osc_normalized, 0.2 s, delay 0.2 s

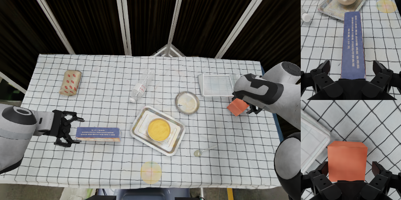R 543 -468 61, -3 -1 -100, -73 -68 3, 85. L 373 306 100, 3 -63 -78, -100 -2 -3, 85. Camera 226 23 843, 39 -3 -92, 3 -100 4

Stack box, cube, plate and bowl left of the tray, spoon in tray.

[-0.002, -0.002, 0.001, 0.004, 0.001, -0.002, -1.00, -0.002, 0.026, 0.028, 0.005, 0.005, 0.000, -1.00]
